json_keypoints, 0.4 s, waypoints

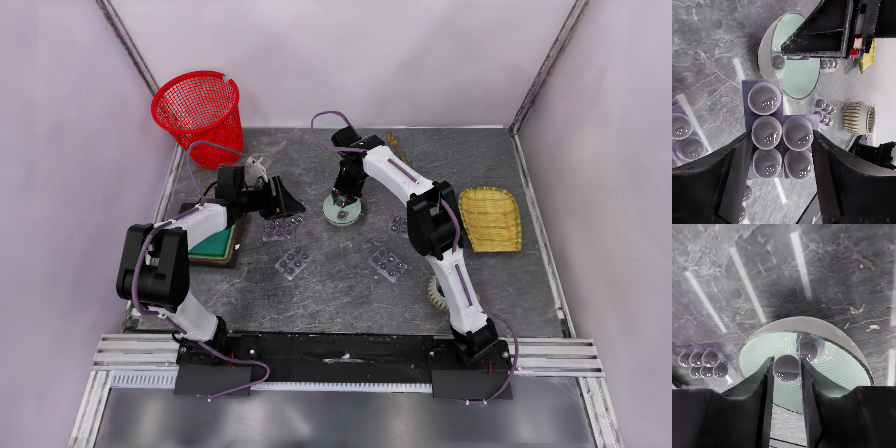R 415 7 60, 20 24 -95, -25 -93 -29, 22. L 353 125 115, 43 -76 -49, -21 -61 76, 50. Camera -170 -23 956, 49 4 -87, 2 -100 -4
{"right": {"points": [390.5, -22.0, 174.2, 419.8, 26.2, 66.3, 409.5, -12.6, 54.3]}, "left": {"points": [300.8, 216.4, 173.7, 345.2, 104.1, 141.8, 360.1, 146.7, 88.6]}}

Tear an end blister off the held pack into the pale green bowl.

{"right": {"points": [390.7, -25.0, 170.3, 421.1, 16.7, 60.3, 412.0, -18.5, 50.9]}, "left": {"points": [300.8, 216.4, 173.7, 346.0, 106.2, 139.1, 359.3, 144.5, 91.4]}}
